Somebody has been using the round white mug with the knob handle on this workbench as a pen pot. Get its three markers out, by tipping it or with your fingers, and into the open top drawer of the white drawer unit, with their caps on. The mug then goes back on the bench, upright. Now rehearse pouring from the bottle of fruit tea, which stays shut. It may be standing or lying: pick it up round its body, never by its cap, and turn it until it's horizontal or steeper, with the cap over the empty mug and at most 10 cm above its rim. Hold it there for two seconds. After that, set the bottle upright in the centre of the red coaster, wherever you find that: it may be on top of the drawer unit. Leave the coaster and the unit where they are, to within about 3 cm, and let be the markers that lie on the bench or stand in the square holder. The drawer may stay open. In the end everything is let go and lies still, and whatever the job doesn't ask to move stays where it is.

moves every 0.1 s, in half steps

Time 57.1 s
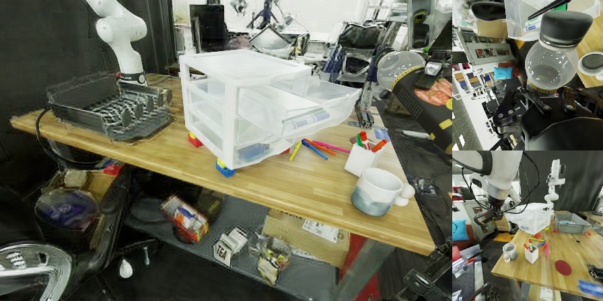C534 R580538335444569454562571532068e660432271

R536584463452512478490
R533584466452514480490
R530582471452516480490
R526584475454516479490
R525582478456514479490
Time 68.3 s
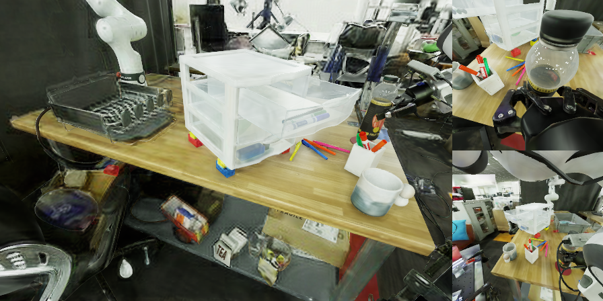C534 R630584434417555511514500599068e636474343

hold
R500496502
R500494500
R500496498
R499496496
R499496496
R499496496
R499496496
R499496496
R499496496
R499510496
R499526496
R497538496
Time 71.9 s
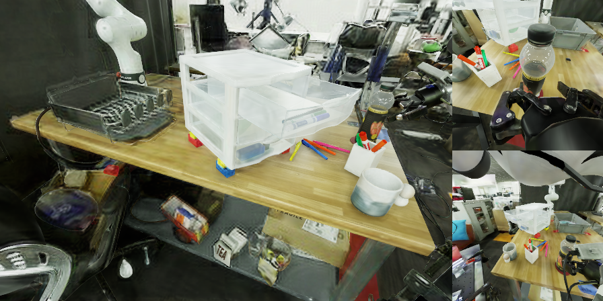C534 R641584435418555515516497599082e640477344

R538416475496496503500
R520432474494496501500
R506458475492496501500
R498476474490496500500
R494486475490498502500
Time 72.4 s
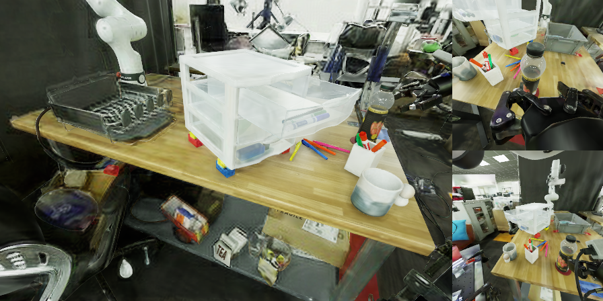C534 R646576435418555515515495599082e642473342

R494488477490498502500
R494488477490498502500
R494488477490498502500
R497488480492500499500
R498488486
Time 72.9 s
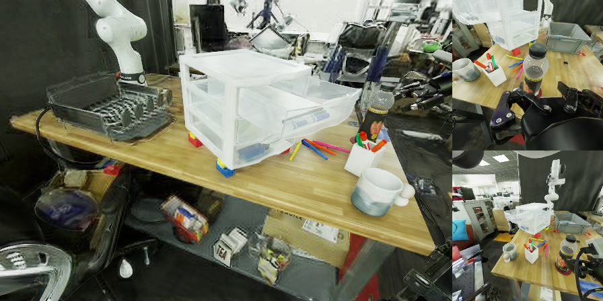C534 R645575433417555512514498599082e642472342

R498490490
R497494492
R495500497
R498502498
R500504500
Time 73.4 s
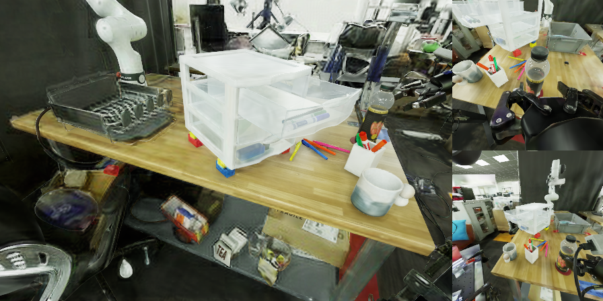C534 R645574432417555512514500599082e642471341

R502504502
R503502504
R503502504
R501502506
R501502504
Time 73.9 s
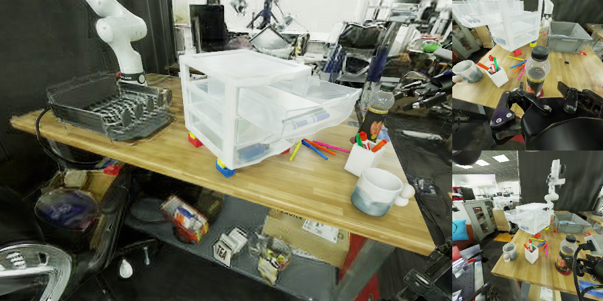C534 R645574432417555512514500599082e642471341

R501502504
R501502504
R501502504
R501502504
R501502504
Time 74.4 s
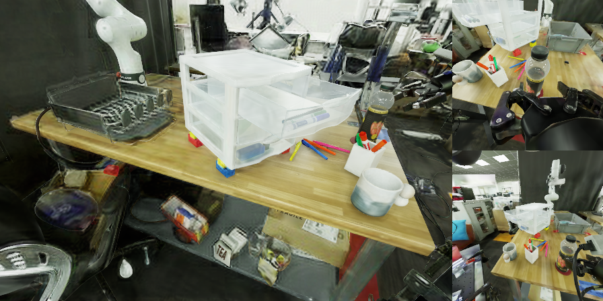C534 R645574432418555512514500599082e642471341

hold
hold
hold
hold
hold
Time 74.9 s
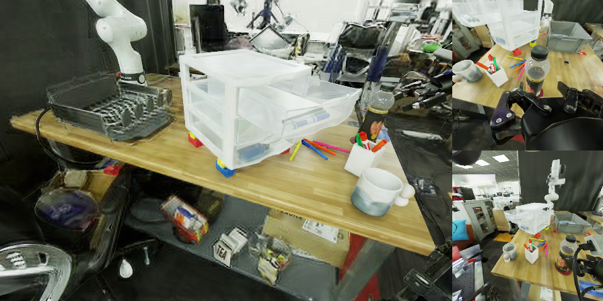C534 R645574432418555512514500599082e641471341

done
